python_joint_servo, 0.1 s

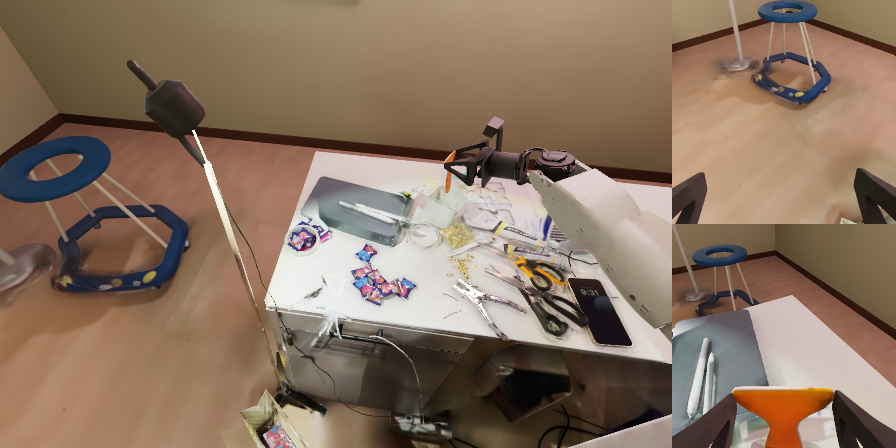R joints 24 -41 -37 96 -36 -21 37, 501 -637 200, 93 20 -30, 21 -98 0, 59. L joints -32 4 3 -127 4 26 1, 440 249 87, 93 0 -36, -1 -100 -2, 89. Torso joints -345. Base. Head -40 48. Camera 185 8 697, 51 -43 -74, -64 -76 0
right.servo_j([0.417, -0.709, -0.648, 1.682, -0.623, -0.362, 0.650])
right.gripper.move(0.059)
left.servo_j([-0.557, 0.074, 0.053, -2.215, 0.063, 0.460, 0.015])
left.gripper.move(0.089)
torso.move(-0.345)
base.move(0.000, 0.000, 0.000)
head.move(-0.703, 0.839)

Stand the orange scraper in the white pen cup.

right.servo_j([0.417, -0.706, -0.647, 1.679, -0.621, -0.356, 0.649])
right.gripper.move(0.054)
